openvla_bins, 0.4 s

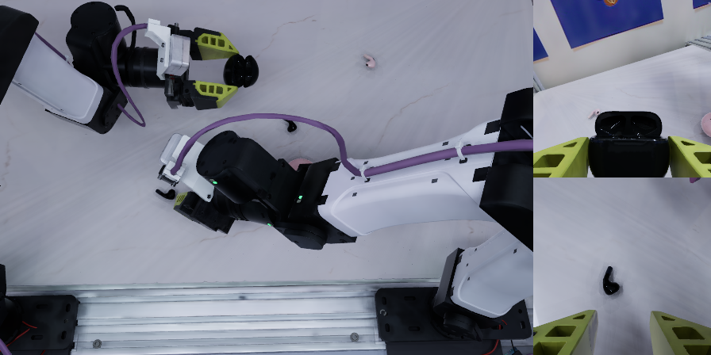R -107 13 695, -67 -9 74, 42 -87 27, 35. L -51 -154 713, 100 4 1, -4 99 -15, 50. Camera 706, 0 -41 -91

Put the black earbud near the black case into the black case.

123 134 134 126 125 132 95 128 128 128 128 128 128 23
